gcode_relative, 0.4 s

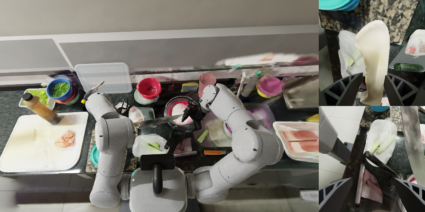R 308 -157 280, -21 47 -86, 97 23 -10, 63. L 342 171 216, -5 -40 -92, 97 19 -13, 39. Camera -86 -5 1136, 52 -1 -85, -2 -100 0

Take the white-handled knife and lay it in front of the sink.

T1 G91 G1 X7.9 Y10.6 Z0.3 A-0.4 B-0.6 C-0.6 S64.5
T2 G91 G1 X0.0 Y0.0 Z0.0 A0.0 B0.0 C0.0 S0.0
